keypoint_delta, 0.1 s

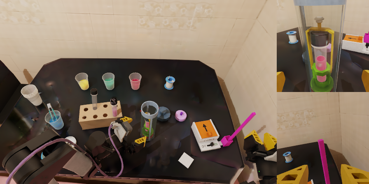R 399 531 259, 19 -7 98, 98 12 -18, 36. L -7 660 348, 81 6 58, 58 0 -82, 93. Camera 788, 0 77 64, 100 0 0

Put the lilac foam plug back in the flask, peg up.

R465505501528524501519547488 L509501499499493512492494506
